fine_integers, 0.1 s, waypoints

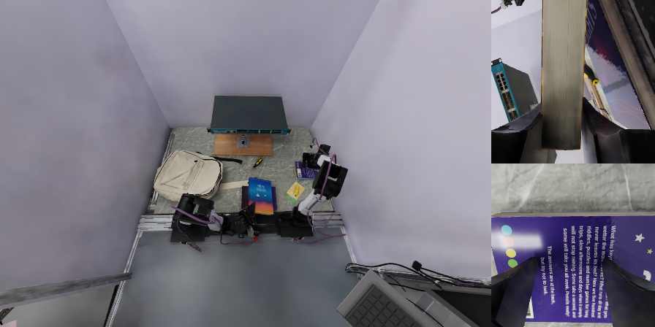R 354 -452 42, 51 -2 -86, -7 -100 -1, 65. L 71 -57 81, 58 -77 -28, 3 36 -93, 26. Camera -180 12 975, 51 -3 -86, -2 -100 3
35440,-45188,4247,30195,-1076,8383,6549,7122,-5692,8052,-4367,21266,-14698,2604

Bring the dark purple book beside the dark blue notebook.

33851,-44488,1682,30667,-937,7721,6518,7219,-5557,7050,-5238,22042,-14420,4496
